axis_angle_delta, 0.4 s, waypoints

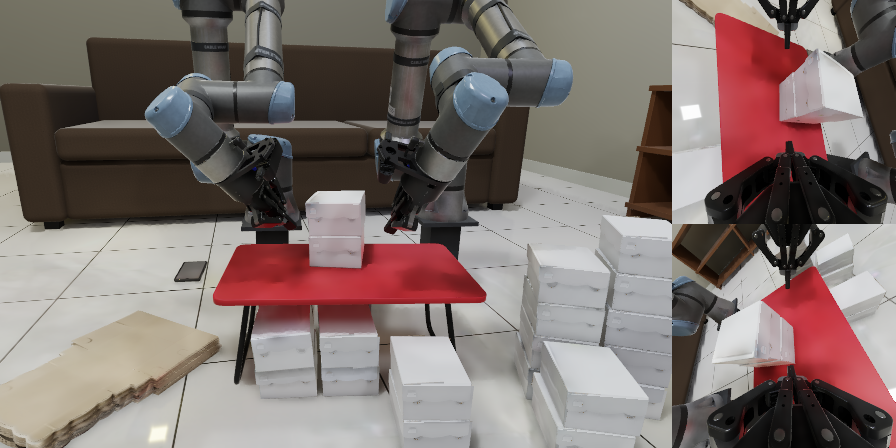R 372 -206 323, -29 62 -73, 84 -19 -51, 0. L 417 -12 325, -54 -26 -80, -84 19 51, 1. Camera 1203 -216 569, -95 12 -28, 12 99 1

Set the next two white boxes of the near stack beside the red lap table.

right position: -0.9 -0.5 0.3; rotation: 0.71 0.53 0.46 0.4; gripper: 0.1
left position: -0.8 -0.6 0.5; gripper: 0.0
